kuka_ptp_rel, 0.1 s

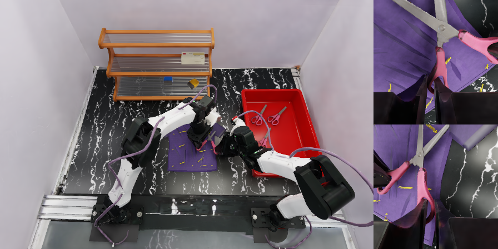R joints 32 83 30 14 -7 34, 278 -89 41, 58 50 -64, 19 -85 -48, 10. L joints -41 127 103 -59 13 -2, 293 -2 39, -5 -25 -97, -64 -73 22, 9. Camera -142 32 947, 51 2 -86, 2 -100 -1

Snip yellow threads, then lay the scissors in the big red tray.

R: PTP_REL {A1 -0.03, A2 0.11, A3 0.06, A4 0.04, A5 -0.01, A6 -0.01}
R: GRIP(0.0)
L: PTP_REL {A1 0.03, A2 0.08, A3 0.10, A4 -0.02, A5 -0.02, A6 0.02}
L: GRIP(0.0)
